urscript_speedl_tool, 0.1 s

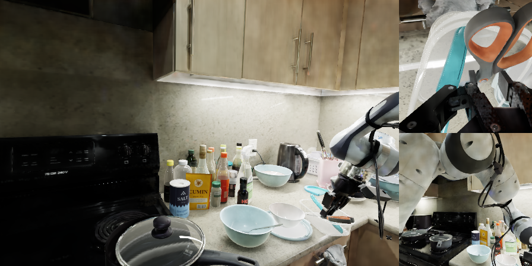R 502 382 710, -35 92 16, -87 -25 -44, 33. Camera 442, 0 11 99, 100 -3 0

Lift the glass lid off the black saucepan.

speedl(in_tool([-0.036, 0.052, -0.179, 0.00, 0.03, -0.01]), a=5)
rq_move(160)
